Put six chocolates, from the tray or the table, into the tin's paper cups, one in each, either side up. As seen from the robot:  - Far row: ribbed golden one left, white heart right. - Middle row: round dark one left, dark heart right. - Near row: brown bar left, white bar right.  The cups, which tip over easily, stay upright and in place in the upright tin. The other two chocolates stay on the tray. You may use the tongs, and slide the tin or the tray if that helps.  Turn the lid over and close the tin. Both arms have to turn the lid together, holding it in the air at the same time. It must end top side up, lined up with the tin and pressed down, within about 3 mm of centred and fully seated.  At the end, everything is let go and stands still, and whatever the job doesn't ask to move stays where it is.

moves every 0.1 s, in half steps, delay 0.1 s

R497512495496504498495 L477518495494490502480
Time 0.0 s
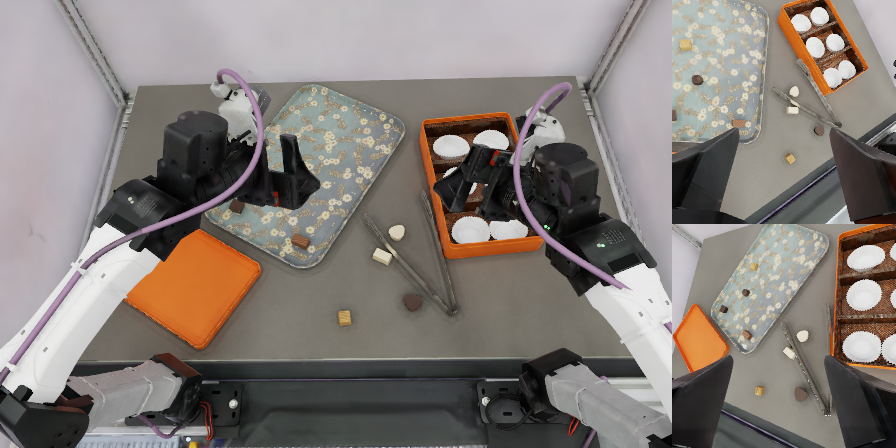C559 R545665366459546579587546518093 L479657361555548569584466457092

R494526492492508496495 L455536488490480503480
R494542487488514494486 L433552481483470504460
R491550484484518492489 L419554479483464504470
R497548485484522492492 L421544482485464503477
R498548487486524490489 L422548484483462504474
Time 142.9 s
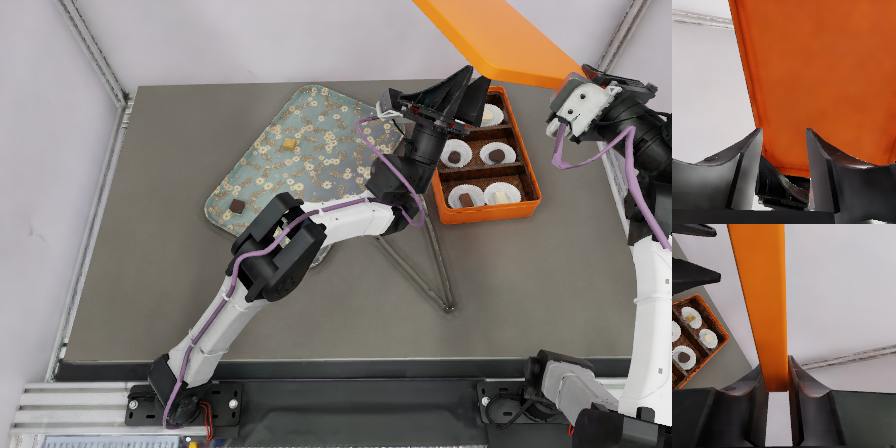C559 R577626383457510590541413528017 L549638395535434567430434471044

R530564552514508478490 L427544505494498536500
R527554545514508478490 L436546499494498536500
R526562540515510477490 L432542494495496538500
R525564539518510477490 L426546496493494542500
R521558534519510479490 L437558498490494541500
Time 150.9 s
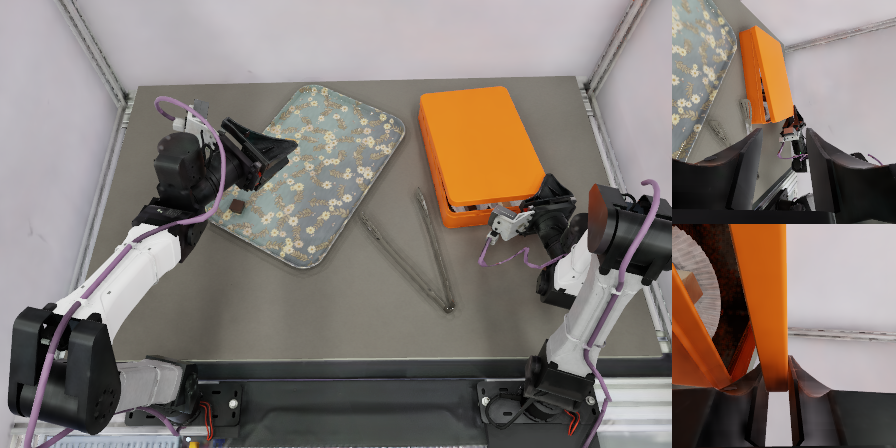C559 R597713399482511598503401512017 L476669383560519578538408494044

hold
R500504500
R500504500
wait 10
R502502499494500499514
R500504497490500500509
R501506487484502499514
R502500479483502497500
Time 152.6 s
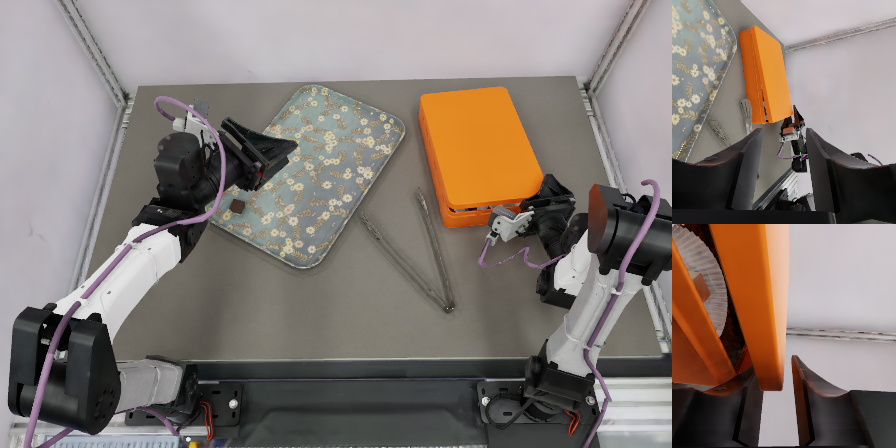C559 R597715399482514597504401515026 L476669383560519578538408494044

R507500468482508495506
R508504463479514495500
R512508458480518492500
R512508458480520492500
R510508456484520492500
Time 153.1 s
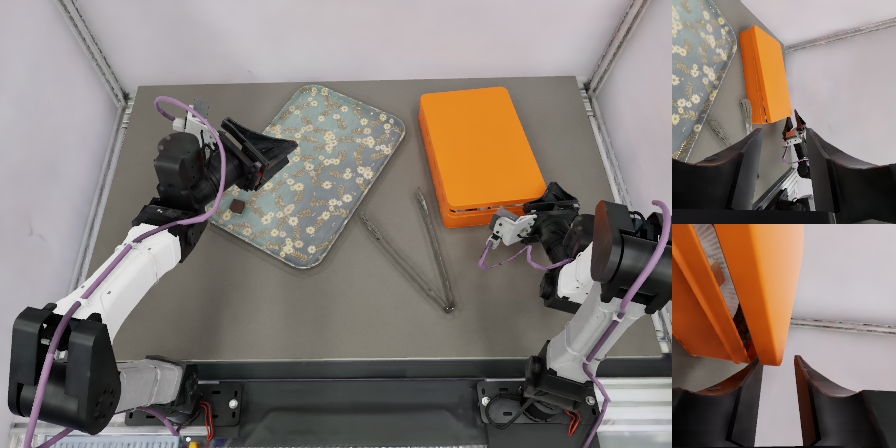C559 R598715393488524596507403525032 L476669383560519578538408494044

R509506457487520492500
R508504455488520494500
R508498455488522496500
R498466470486520500500
R487442482481518504500
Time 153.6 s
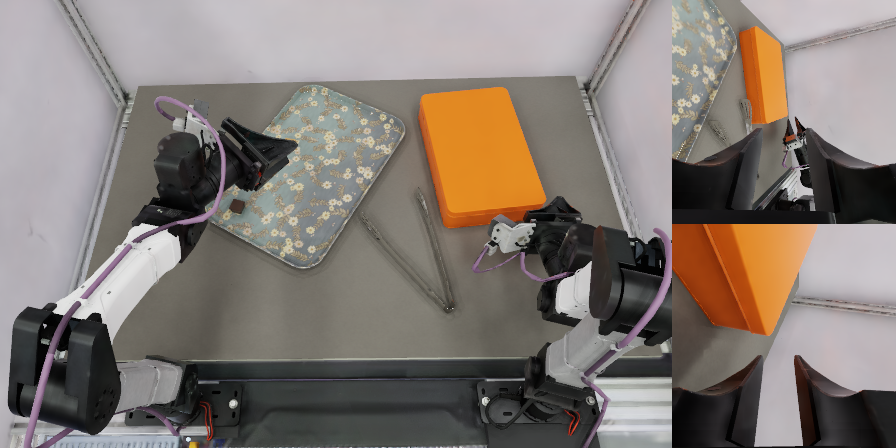C559 R599715385500530595508405530032 L476669383560519578538408494044

R468436500466518511485
R458446517453522516485
R446498528436524521478
R446544524427528522489
R466566504434526515493
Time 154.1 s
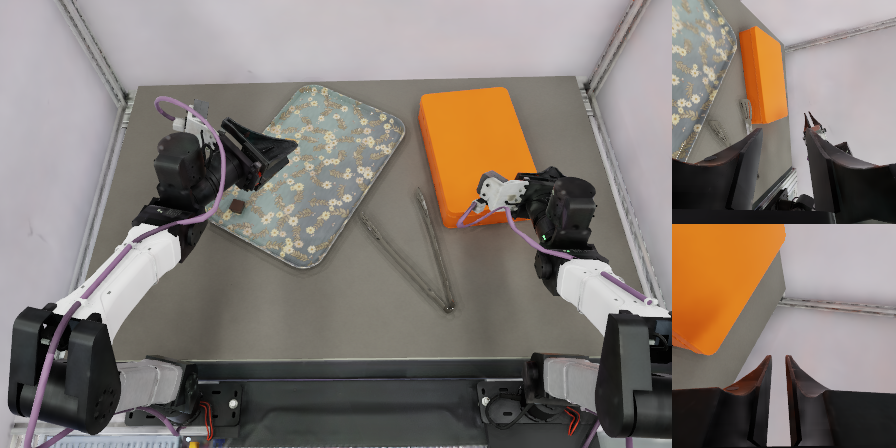C559 R590696392504538592518409537009 L476669383560519578538408494044

R467562506440526513496
R464540515448526513500
R463518521463520509500
R456516528462520512500
R456526521460522513500
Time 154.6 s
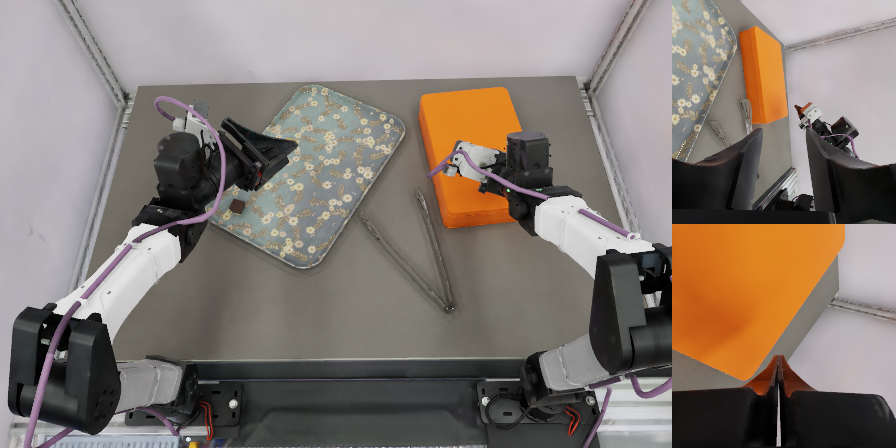C559 R581705399508565575533427560000 L476669383560519578538408494044

R464522518465518510500
R471534508471514508500
R485544489475510506500
R492534489481508501500
R493526493487504499500
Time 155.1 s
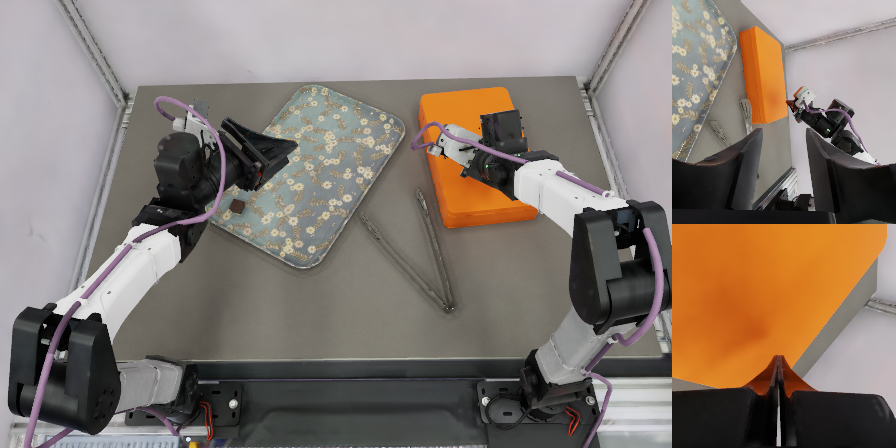C559 R575712403510578562544441567000 L476669383560519578538408494044

R495518493
R497512492
R497514490
R498516487
R497518485
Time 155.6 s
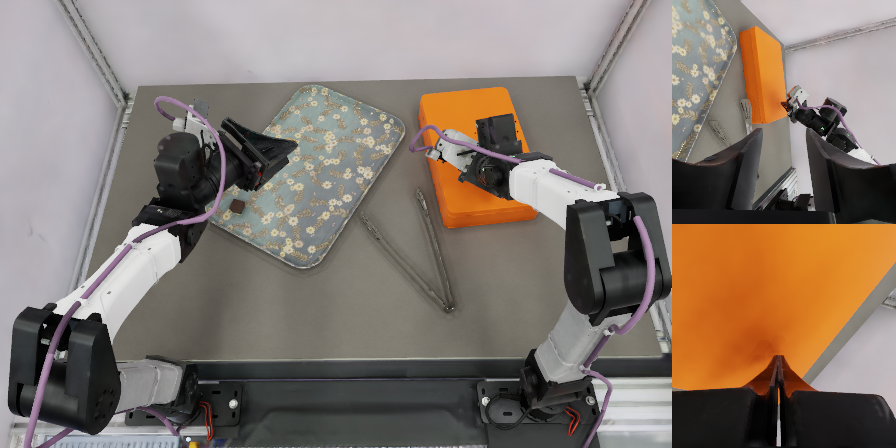C559 R575717402510580559547444568000 L476669383560519578538408494044

R496514488
R497512490
R497516485
R495520479496494498500
R495520476493494497500
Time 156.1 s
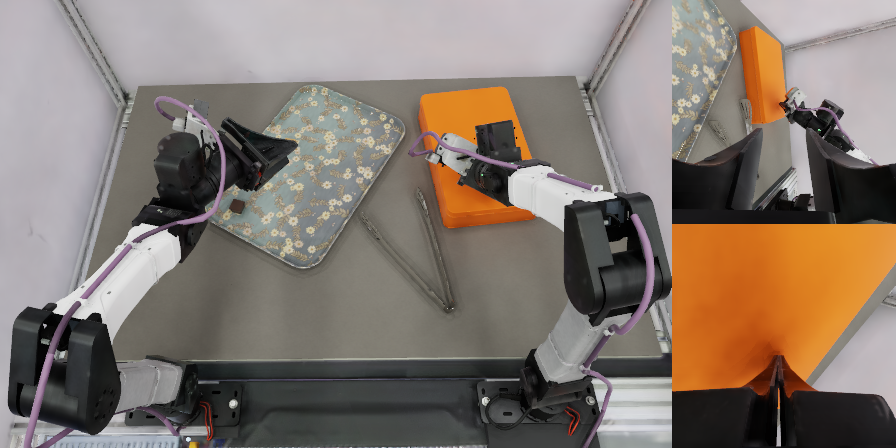C559 R576718402511578561547441566000 L476669383560519578538408494044

R496520473490494497500
R496520473488494496500
R496520473488494496500
R496520473488494496500
R496520473488494496500
R496520473488494496500
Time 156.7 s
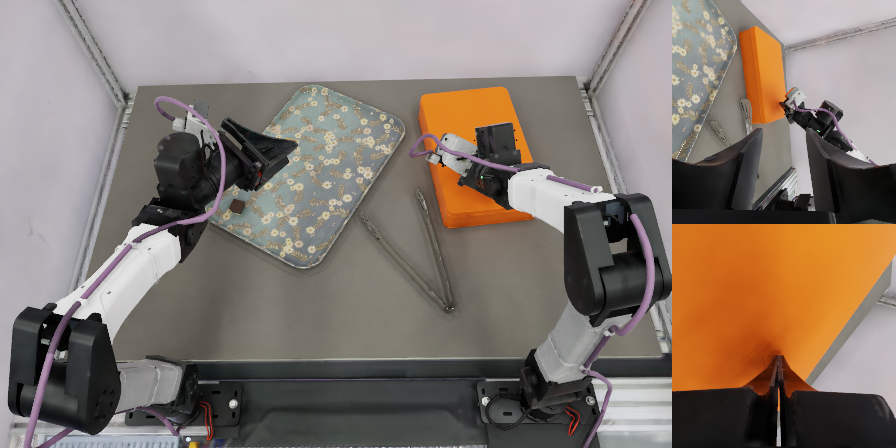C559 R576718402512577563547440565000 L476669383560519578538408494044

R496520473488494496500
R497490468488494496500
R499458464486494498500
R492436430486494498534
R482414405492494499534
R473416399500494500540
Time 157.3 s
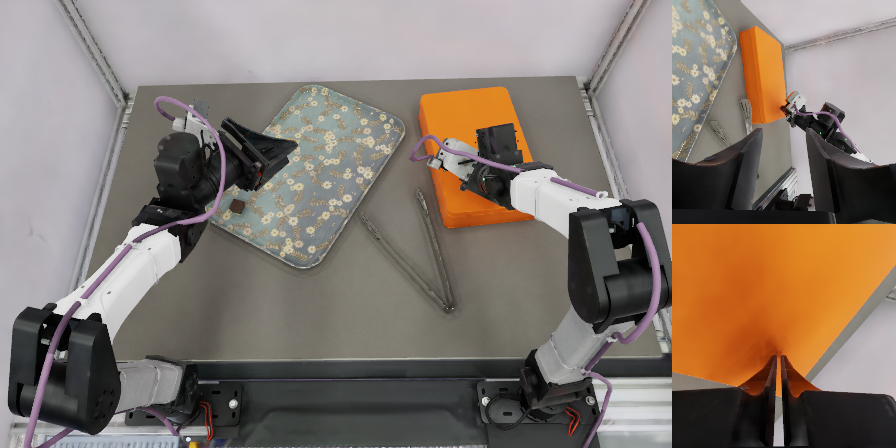C559 R576716397512580559546443568018 L476669383560519578538408494044

R471440393500496500529
R483474397495500496524
R493496421491504494512
R497494433494504495500
R501486446499504496500
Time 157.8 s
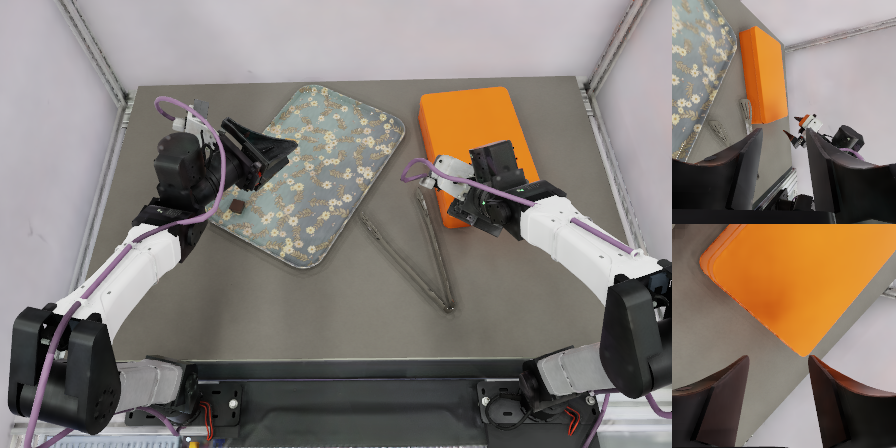C559 R569707381508580559544444570060 L476669383560519578538408494044

R500484448
R499480454
R501482463
R502486469501502494500
R505488472501502494500
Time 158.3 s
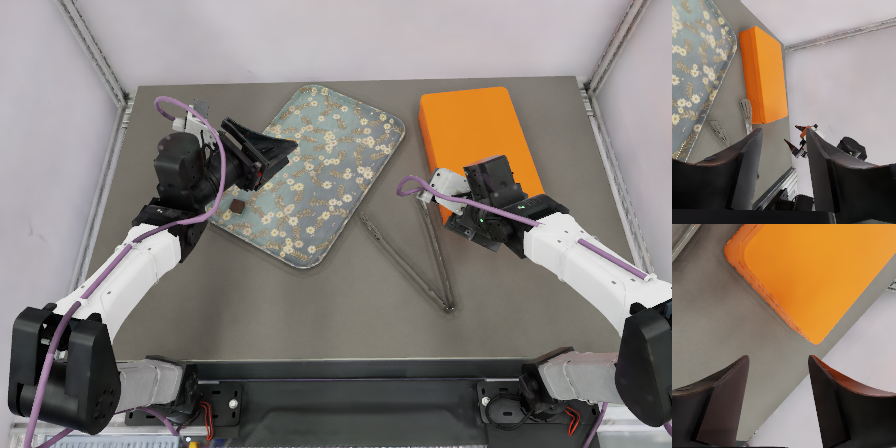C559 R567706373508580559545444570060 L476669383560519578538408494044

R505488472501502494500
R503488473
R504486475
R506488481
R508488487
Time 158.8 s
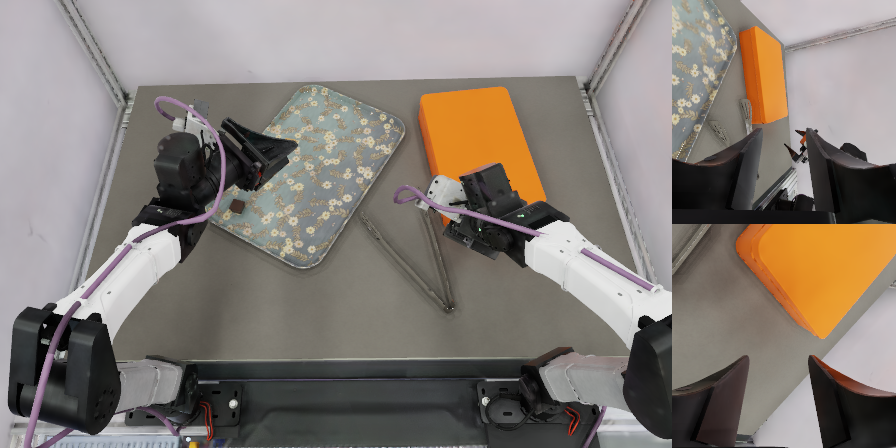C559 R567706369509580559545444570060 L476669383560519578538408494044

R510490490
R509490491
R507490493
R507488493
R507488495
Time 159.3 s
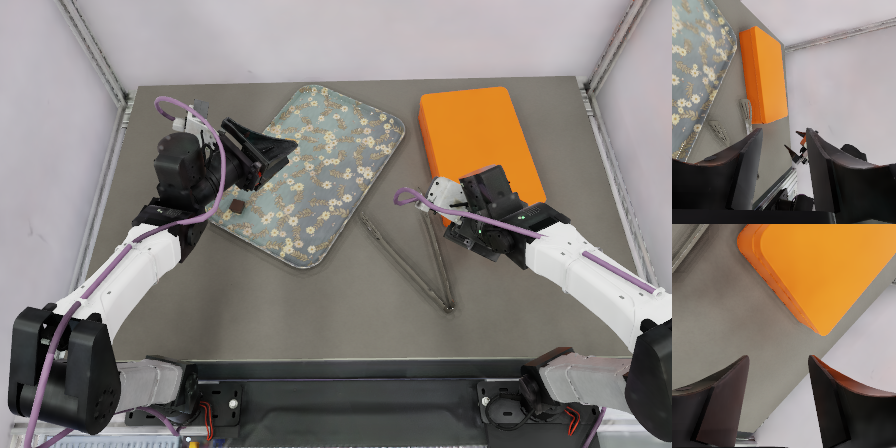C559 R567706368510580559545444569060 L476669383560519578538408494044

R505492497
R502498499
R500500500
hold
hold
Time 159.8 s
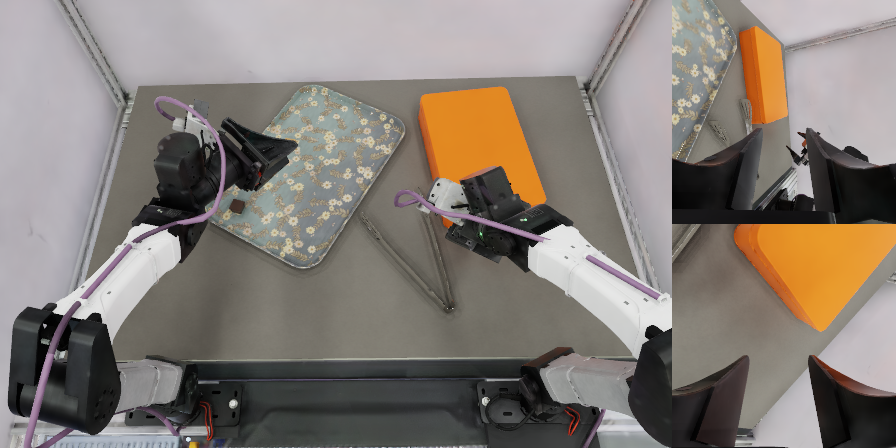C559 R568704367511580559545443569060 L476669383560519578538408494044

hold
hold
hold
hold
hold
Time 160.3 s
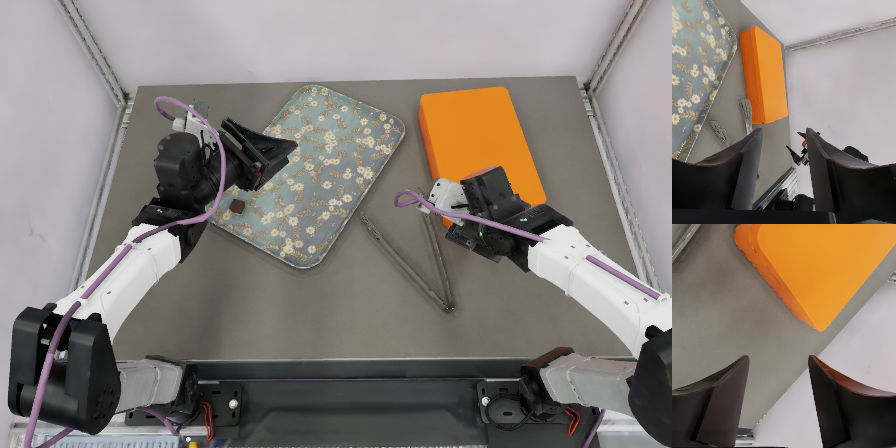C559 R568704367511580559544443569060 L476669383560519578538408494044

hold
hold
hold
hold
hold
